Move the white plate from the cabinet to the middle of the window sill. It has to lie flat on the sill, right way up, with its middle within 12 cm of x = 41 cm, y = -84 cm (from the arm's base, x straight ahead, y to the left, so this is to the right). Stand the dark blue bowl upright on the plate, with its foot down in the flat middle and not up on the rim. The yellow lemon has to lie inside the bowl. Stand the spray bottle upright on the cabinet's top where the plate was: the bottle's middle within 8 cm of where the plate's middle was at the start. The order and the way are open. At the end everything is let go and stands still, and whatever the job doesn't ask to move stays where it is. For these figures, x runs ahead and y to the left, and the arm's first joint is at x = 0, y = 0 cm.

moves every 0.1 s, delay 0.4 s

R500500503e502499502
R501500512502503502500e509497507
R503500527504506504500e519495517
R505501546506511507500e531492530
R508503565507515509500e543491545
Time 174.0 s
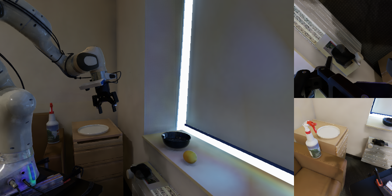C508 R450558486518598497411518541090e361451408

R510507582507518511500e551493562
R511513597506521512500e555497579
R510519610505523513500e553504594
R506526620504525512500e546513607
R500533629503525511500e536524615
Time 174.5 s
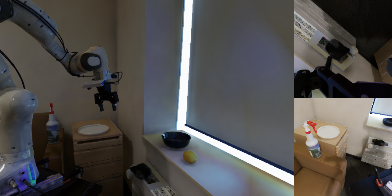C508 R449558500510599503415507552090e368450417

R500528596501518507500e524522588
R492532602501518506500e513531591
R483534609501519505500e500540594
R469539623502520504500e489551599
R476532594501514502500e489542576
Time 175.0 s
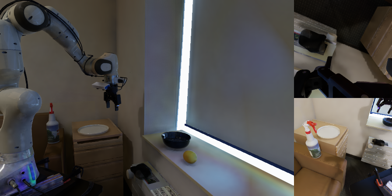C508 R446564535497600509430492571090e380451442

R467537594500513501500e481550575
R457540594501513501500e474556570
R443541599503512501500e466563568
R430544597502510501500e460567563
R427545587502508500500e459567554
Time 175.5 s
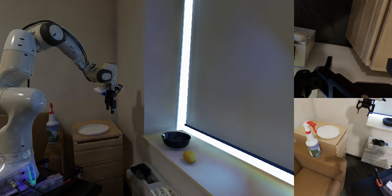C508 R434576572492599513447485583090e379464472

R434541571501506500500e463562543
R448533554501504500500e471552531
R468521537e482538521
R487510522e492523512
R499502511
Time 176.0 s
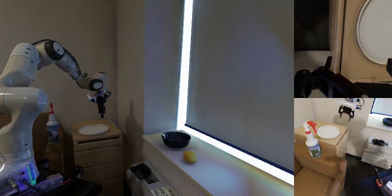C508 R404593606491598518458480589090e366483492

R504498505
R503497502
R501498501
hold
hold
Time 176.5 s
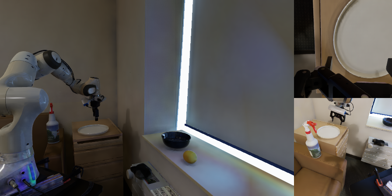C508 R396599614493598520459479589090e359493498

hold
hold
hold
hold
hold
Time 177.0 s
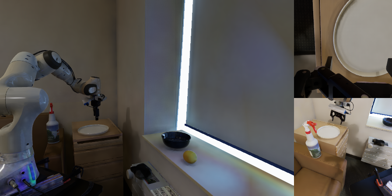C508 R396598615492598519460479589090e360493498

hold
hold
R498514496498500499473
R497528492495500498473
R497530492495500497475
R496538491494500496485
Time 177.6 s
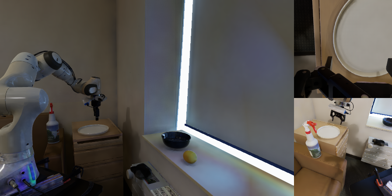C508 R396598615491598519460479589090e360495499

R495541491493500496495
R496533493494499496500
R499535494496499497500
R502537494498499497500
R504534492
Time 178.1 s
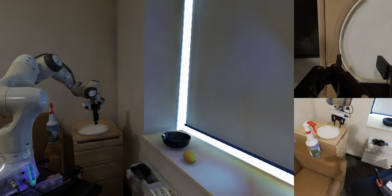C508 R395607612493599513461485591062e359498500

R505531492
R507523492
R507516490503499499500
R508510485503499500500
R508506481503498500500
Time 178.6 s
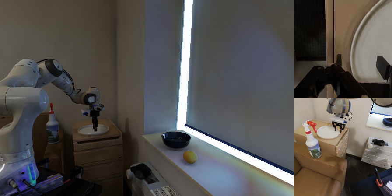C508 R395621608495600507460492591062e358505503

R510503472503498500500
R511499465503498500500
R511496457503498501500
R511493450503497501500
R511494444502497501500
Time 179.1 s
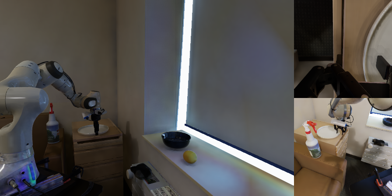C508 R399627604496600507461492592062e358507503

R511495440502497501500
R510495440502497500500
R508495442502497500500
R505495448501497500500
R502495455
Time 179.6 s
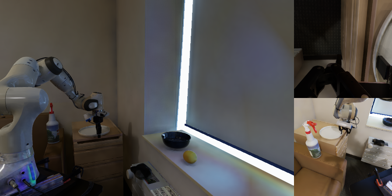C508 R406628593496600508462491592062e359501501

R500492470509497503500
R499489482518497506500
R497487489524497509500
R497484492526498509500
R495482494527498509500
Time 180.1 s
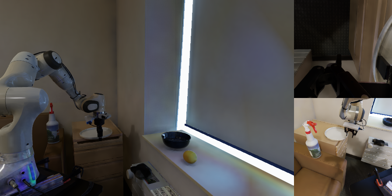C508 R412629579495600508462491592062e361493498

R493483496527497508500
R492486496526497507500
R493490496525498506500
R491494496525497507500
R490497496525497507500
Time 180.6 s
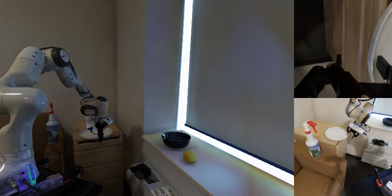C508 R411628581482591537467459585062e372487495

R490500496525497507500
R490504496524498507500
R489508496524498507500
R488510497523498508500
R487511498523498508500
